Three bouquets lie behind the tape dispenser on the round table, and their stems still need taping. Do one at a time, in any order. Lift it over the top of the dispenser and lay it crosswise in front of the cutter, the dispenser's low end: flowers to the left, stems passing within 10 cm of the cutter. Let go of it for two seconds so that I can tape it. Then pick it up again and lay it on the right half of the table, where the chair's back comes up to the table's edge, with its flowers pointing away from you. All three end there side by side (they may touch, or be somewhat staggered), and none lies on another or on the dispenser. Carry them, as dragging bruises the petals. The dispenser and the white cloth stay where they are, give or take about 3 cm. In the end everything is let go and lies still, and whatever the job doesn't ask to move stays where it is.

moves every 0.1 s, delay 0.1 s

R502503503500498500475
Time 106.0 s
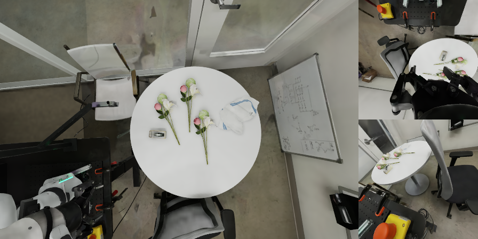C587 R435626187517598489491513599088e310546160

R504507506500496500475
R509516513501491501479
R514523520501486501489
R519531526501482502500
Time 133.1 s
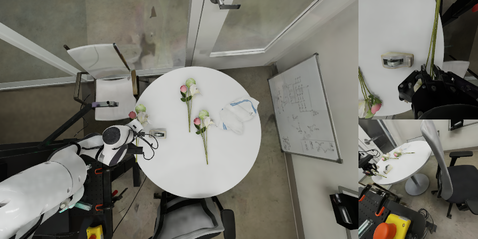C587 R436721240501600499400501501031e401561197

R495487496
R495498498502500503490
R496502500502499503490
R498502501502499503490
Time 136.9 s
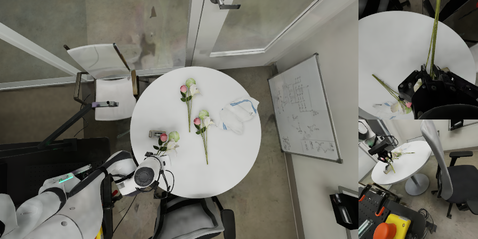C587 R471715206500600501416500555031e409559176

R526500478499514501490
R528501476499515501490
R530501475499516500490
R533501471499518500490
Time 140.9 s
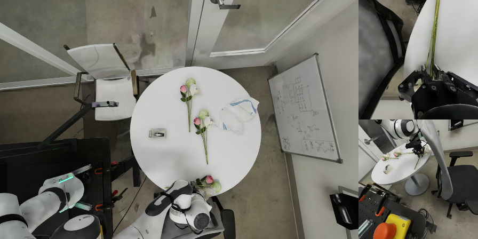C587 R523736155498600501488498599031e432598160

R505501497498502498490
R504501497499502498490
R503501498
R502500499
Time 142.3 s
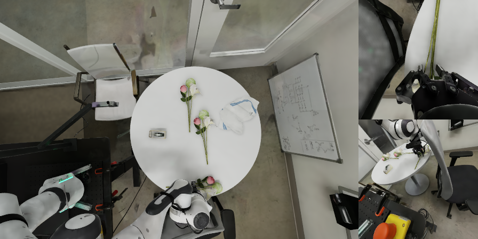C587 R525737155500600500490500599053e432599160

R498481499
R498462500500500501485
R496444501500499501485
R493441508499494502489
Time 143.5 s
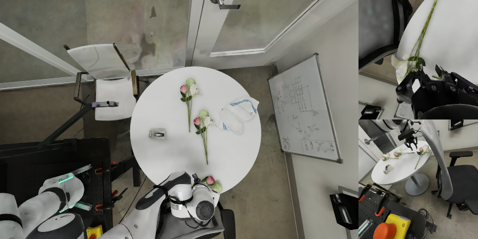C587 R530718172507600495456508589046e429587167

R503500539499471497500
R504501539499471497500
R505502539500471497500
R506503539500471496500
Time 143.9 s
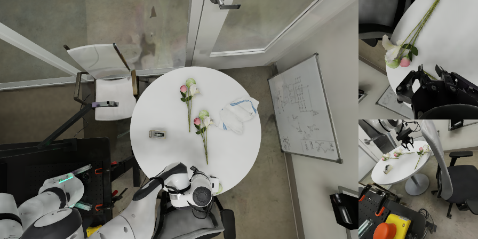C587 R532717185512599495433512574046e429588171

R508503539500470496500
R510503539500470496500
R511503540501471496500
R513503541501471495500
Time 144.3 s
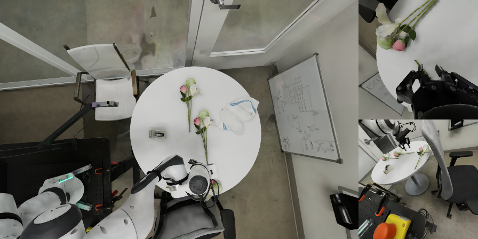C587 R533718197517599498416515552046e429589173

R513503541502471495500
R514503540502471495500
R514503540502471495500
R514502537503472496500
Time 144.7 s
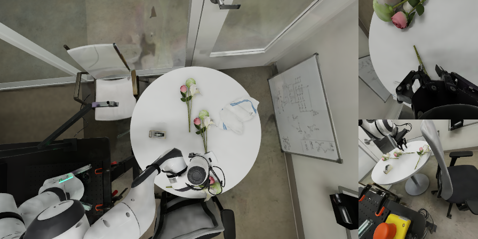C587 R536719210521598504406520526046e430593174

R514502532503475496500
R513501524503480497500
R512501519503483497500
R510501516503486498500
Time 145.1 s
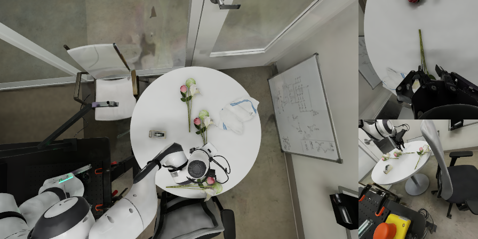C587 R538719220523597510403523505046e431597174

R509500514503488498500
R508500512503489499500
R506499509502491499500
R506501508502492499500
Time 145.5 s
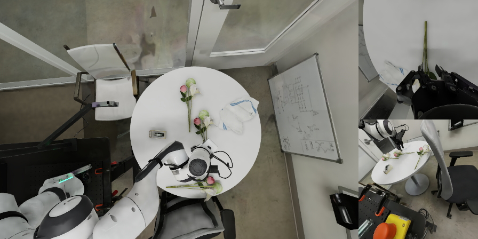C587 R540720224524596513403525495046e432600174

R505502507502492499500
R505503508502492500500
R504502506502494500500
R504501503502495500500
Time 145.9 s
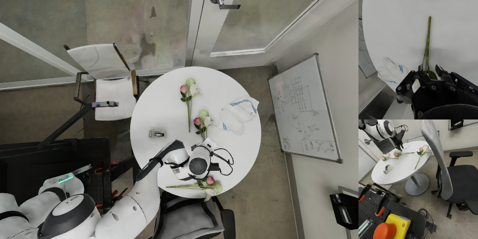C587 R540721227524596515404526490046e432602174

R503500501501496500500
R503498500501497501500
R502498500
R502497500501498501500
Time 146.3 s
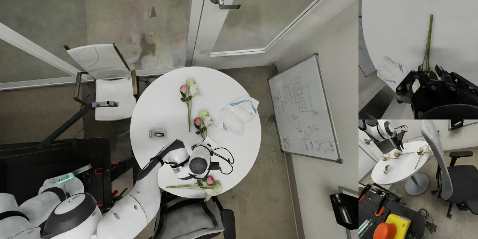C587 R541721227524596516404526488046e432604174

hold
hold
hold
hold
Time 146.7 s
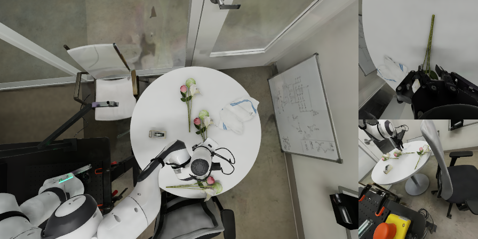C587 R541720227523596517404526487046e433604173

hold
hold
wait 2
R500501501498500499500
R500502502496501499500
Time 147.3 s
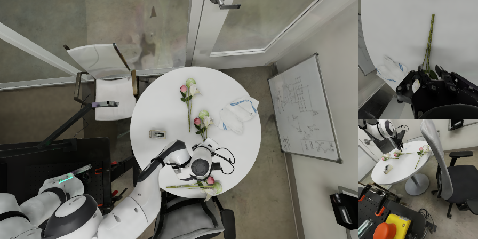C587 R541721227523596517404525486046e432604174

R500504505490503499500
R500506507486505498500
R506514508488505498500
R511520508492504497500
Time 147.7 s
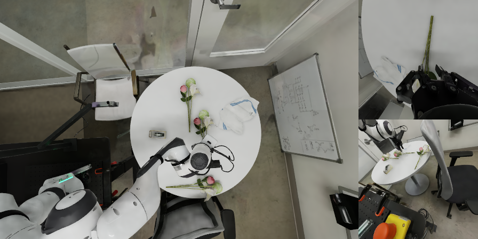C587 R540722228523597509404524485046e432605177

R513518503496503498500
R515521497498503498500
R516521496498503498500
R515520498499503498500
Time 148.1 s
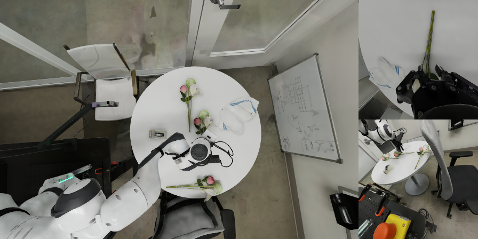C587 R542728230523597505404524485046e432612182

R512515500499502498500
R510513502
R508510503
R508508503
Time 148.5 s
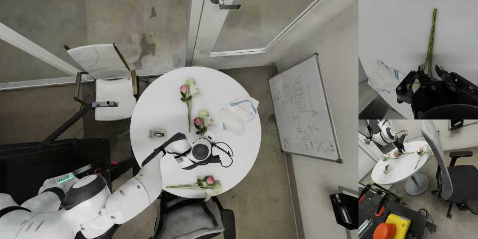C587 R544733229524597504404524487046e431620183

R506506503
R505506503
R503506502
R502505502
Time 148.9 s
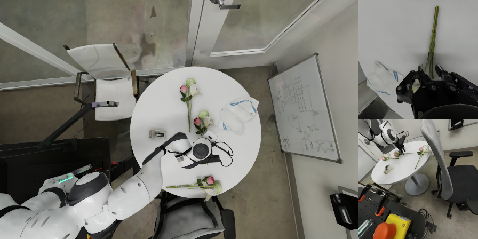C587 R545735229524597504404524487046e431624183

R500505501
R501502502
R502500502
R502499502
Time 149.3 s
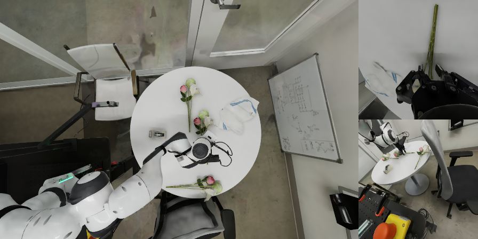C587 R544737229524597504404524487046e431625184

R502499502
R502499502
R502499502
R502499502
R502500502
hold
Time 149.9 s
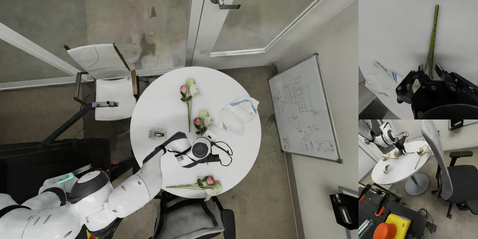C587 R545737229524597503404525486046e431625184

hold
hold
hold
hold
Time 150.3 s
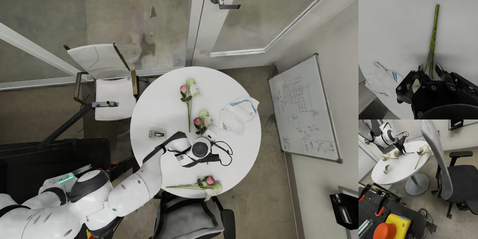C587 R545737229525597503404525487046e430626184

hold
hold
R500500500500500499460
R500500500500500499460
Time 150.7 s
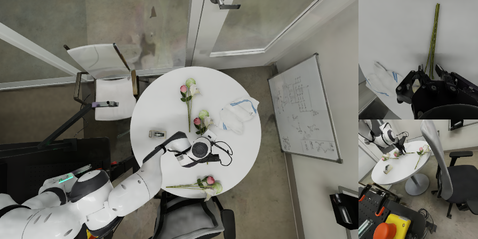C587 R545737230525597504404525487044e430626184

R499500500500500500460
R498500500500500500467
R498500500500500500470
R498500500500500500470
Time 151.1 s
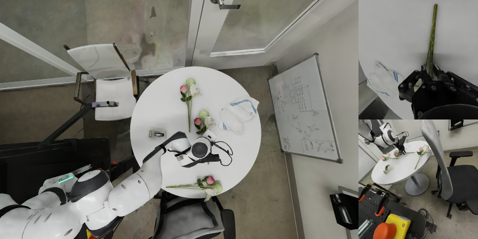C587 R546737230526597504404526487030e430626184

R498500499499500501470
R497500499
R497500499
R497500499
R497500499
R496493499
R495486498
R494469497
R494452497
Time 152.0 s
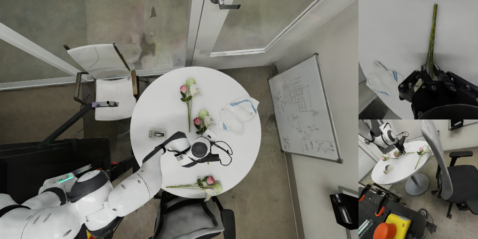C587 R545736230525597504404526486029e431624184

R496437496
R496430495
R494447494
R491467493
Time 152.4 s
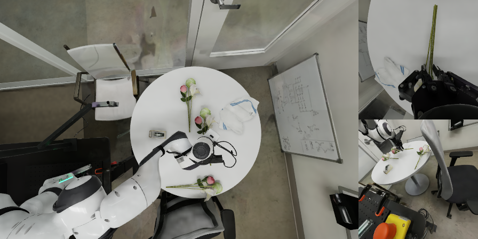C587 R546719230527596504405527486019e431611184

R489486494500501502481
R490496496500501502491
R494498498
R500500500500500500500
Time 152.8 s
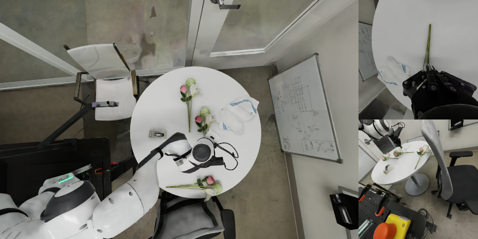C587 R544717229525597503404526486000e431605183

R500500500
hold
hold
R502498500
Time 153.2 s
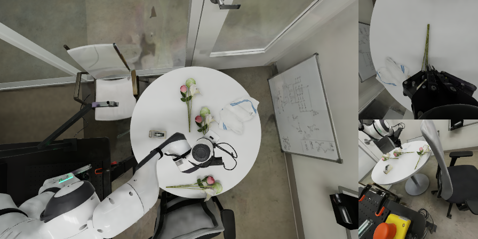C587 R543718229524597503404525486000e431604182

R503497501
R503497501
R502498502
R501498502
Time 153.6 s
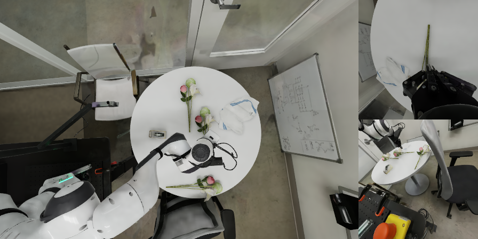C587 R543717229525597502404525486000e431604182

hold
hold
hold
hold
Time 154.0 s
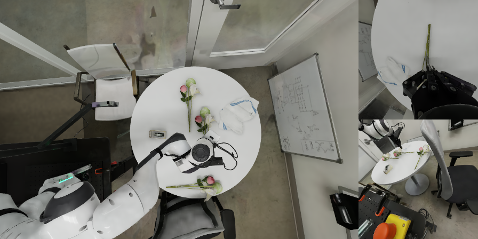C587 R544717229526597503404526486000e431604182

hold
R501503502500500499540
R501506504501499498540
R502512510501498495540
R504518514502498492532
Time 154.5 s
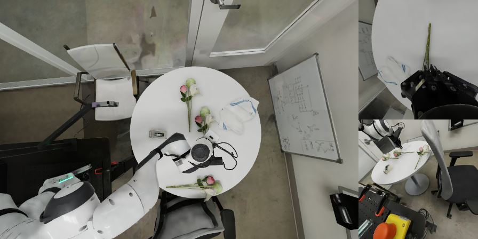C587 R544717230527596504405527486018e431605182

R508526513501498493523
R512533509500499495513
R513528505499500497500
R518526504499500497500
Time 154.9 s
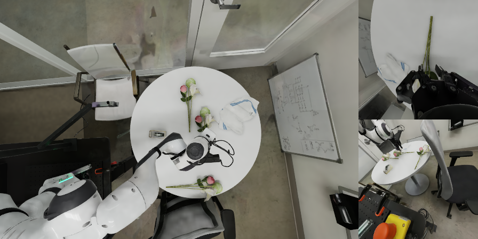C587 R543723233530595506406531485045e431608183

R520524504499500497500
R520524504498499497500
R517520504498499498500
R514519503498499498500
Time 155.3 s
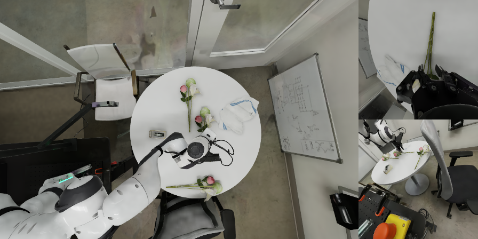C587 R546728233532594507407533486045e431615184

R512517503498498499500
R510516502497498499500
R509514502497498500500
R507514502
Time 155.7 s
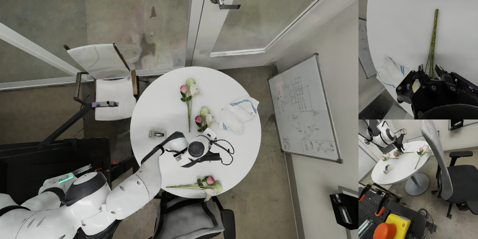C587 R548731234533594507407534487045e431622184

R506514502
R505513502
R504512502
R503511502
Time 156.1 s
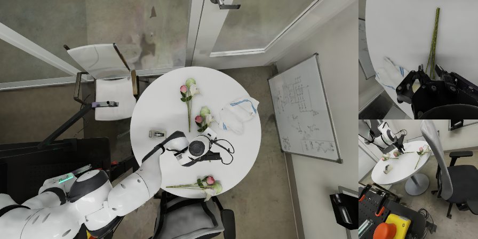C587 R549733233534594506407534486045e430625185

R502510503
R501508503
R501507503
R501506503
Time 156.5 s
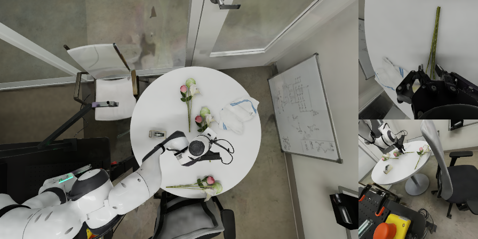C587 R549734233534594506407534486045e430627185

R502506502
R501506502
R504503503
R508498502
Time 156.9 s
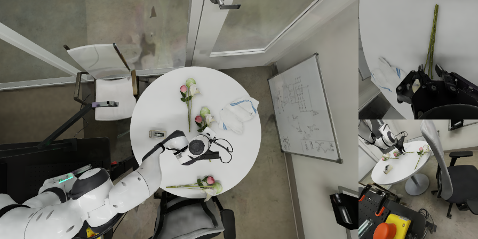C587 R548736234532595505407532485045e430628186

R500500500500500500500
hold
hold
hold
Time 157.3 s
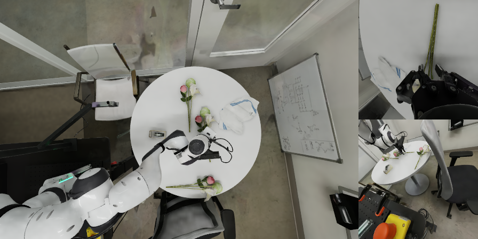C587 R548736234532595505407532485045e430628186

R500500500500500500460
R500500500500500500460
R500500500500500500460
R501499499500500500468
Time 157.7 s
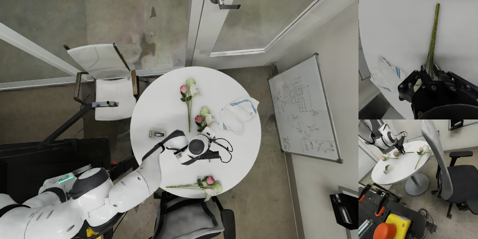C587 R547737234532595505407532484031e430628186

R501499499500500500469
R501499499500500500469
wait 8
R500494499
R499489499
R498484498
R497479498
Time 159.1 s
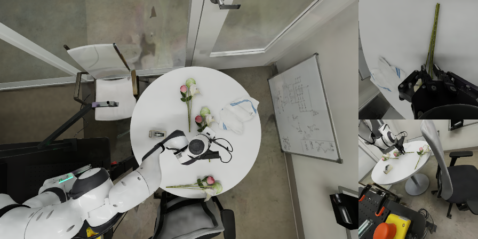C587 R547736234531595505406532484030e430627186

R498480499
R498481500
R499485501
R499488501
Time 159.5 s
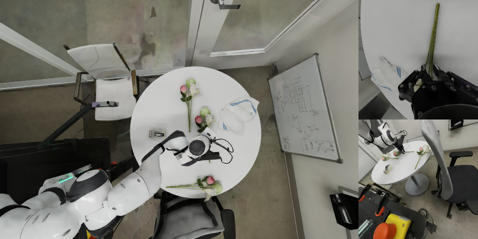C587 R547734233531595505406531484030e430624185

R499489501
R500490501
R500491501
R499494500
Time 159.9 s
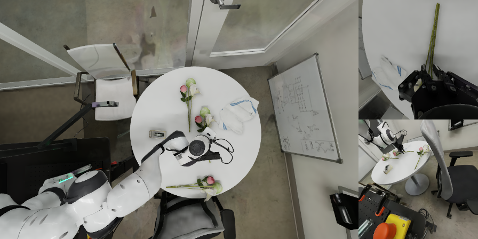C587 R547733233531595505406531484030e431622185

R499497500
hold
hold
R501502499
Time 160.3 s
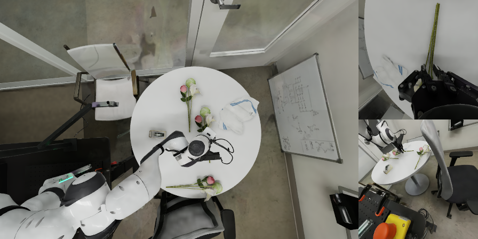C587 R546731234531595505406532484030e431620185

R502502499
R502501500
R502500501
R502500501
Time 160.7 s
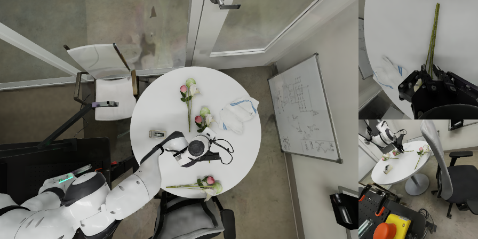C587 R546731233531595505406532484030e431619185

R502500501
R502500501
R502494501
R502488501
R501473501
R499459501
R486450501
R474447500500501502490
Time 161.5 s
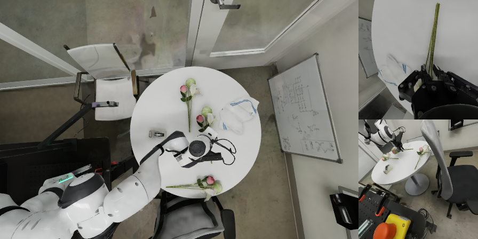C587 R548724234534594506407534485030e431615184

R458458499499501503490
R446471497499502504490
R442482495499502504490
R439490495499502504490
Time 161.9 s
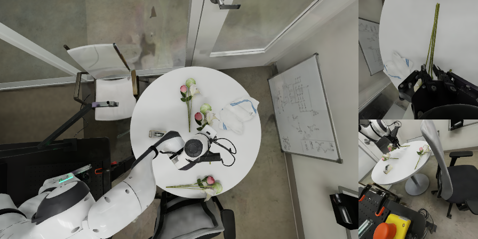C587 R542712236533594506407534486030e429599184

R438493496499502504490
R437494497499502503490
R450493498498501502490
R450492498498501502490
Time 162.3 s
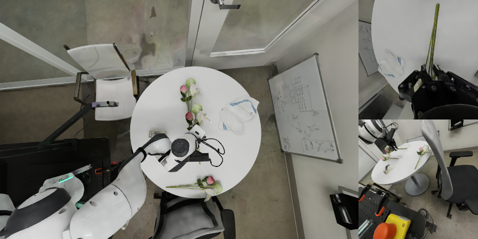C587 R527712236531595505406531488030e425587184

R450491499
R446491500499502502490
R456491500
R455491501
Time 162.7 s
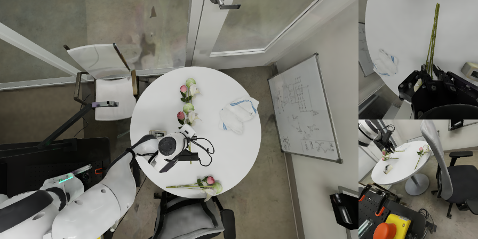C587 R514712236529596504405530490030e421579186

R454490501499501501490
R449491501
R458492501499501501490
R457491502
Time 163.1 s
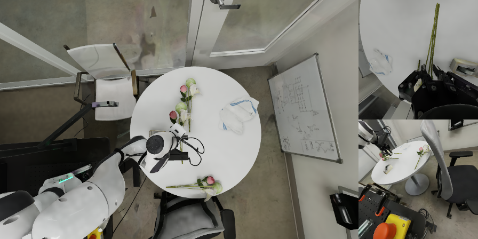C587 R502711237528596503405528491030e416572188

R455490502500501501490
R451491502500501501490
R460491502
R459491502499501501490
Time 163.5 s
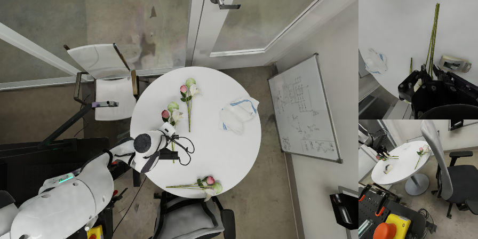C587 R490711238527596502404527493030e411567191

R457491502
R452491503499501501490
R461492502
R460492501500501501490
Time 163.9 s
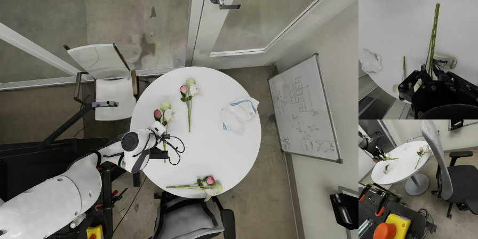C587 R477710238526597501404526494030e406562193

R459492500
R454493499500501501490
R463494500
R462494499500501500490
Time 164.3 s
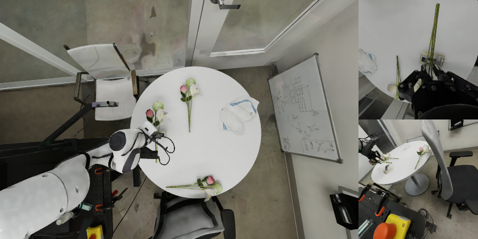C587 R465710238524597501403524496030e400559196

R461495498500501500490
R455496496
R464496498
R464500498500501500490
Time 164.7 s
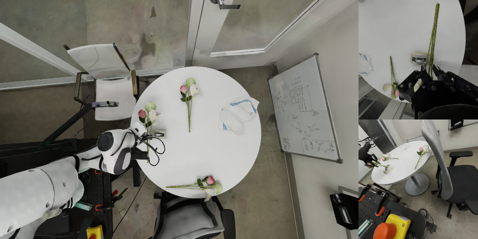C587 R453711237524597501403524498030e394556199

R463503497
R464506497499501501490
R467517498
R473527499
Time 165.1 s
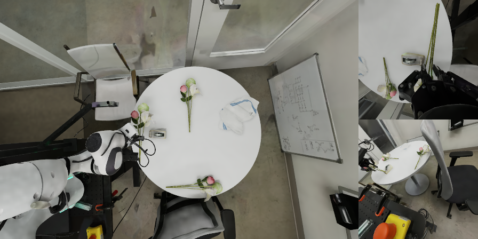C587 R442713236522597500403522500030e388555204

R485526499
R494533500
R501535502
R506534503
